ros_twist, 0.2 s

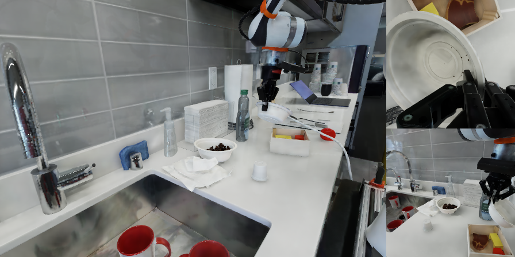R 429 -341 152, 2 11 -99, 12 99 11, 8. Camera 108 462 338, 64 -71 -31, -75 -66 -4

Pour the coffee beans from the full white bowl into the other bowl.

twist: {linear: {x: 0.058, y: -0.070, z: -0.077}, angular: {x: 0.04, y: 0.01, z: 0.17}}
gripper: {position: 0.008}
